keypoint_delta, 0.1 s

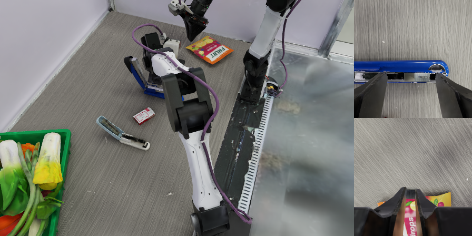R 51 729 934, -49 80 -35, -56 2 83, 12. L -30 802 763, 22 77 60, 95 -4 -30, 59. Camera 868, 0 80 60, 100 0 0

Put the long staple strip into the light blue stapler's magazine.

R500500500497500505503500495 L499518495508504490499510492
